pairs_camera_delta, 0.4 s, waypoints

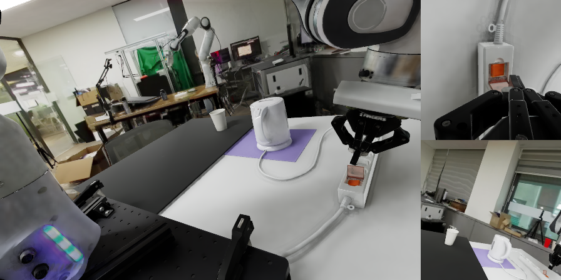R 310 39 439, 5 84 54, -76 -31 56, 0. Camera 381, -28 -89 -35

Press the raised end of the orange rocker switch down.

position x=+12 y=+31 z=+16 rotation rx=-0.2 ry=+0.3 rz=-0.3 grip=+1
